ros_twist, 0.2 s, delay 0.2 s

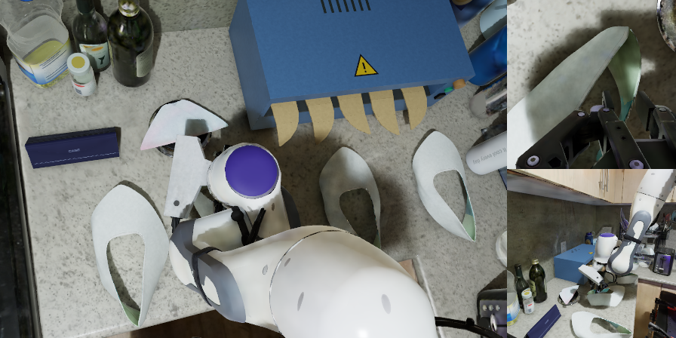R 527 52 59, 20 -4 -98, 97 -16 20, 29. Camera 301 203 953, 27 -23 -94, -6 -97 22

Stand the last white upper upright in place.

twist: {linear: {x: 0.001, y: -0.001, z: 0.002}, angular: {x: 0.00, y: 0.02, z: -0.03}}
gripper: {position: 0.000}
